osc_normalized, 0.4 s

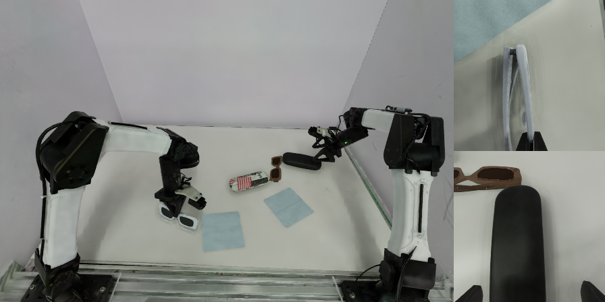R 500 -357 70, 21 60 -77, 96 -29 3, 77. L 218 169 47, -37 -5 -93, -87 39 32, 3. Camera -182 4 656, 76 1 -65, 2 -100 1

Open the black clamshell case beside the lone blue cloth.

[-0.001, 0.001, 0.002, 0.002, 0.006, 0.000, -0.63, 0.000, 0.002, 0.002, 0.006, -0.009, 0.005, 1.00]
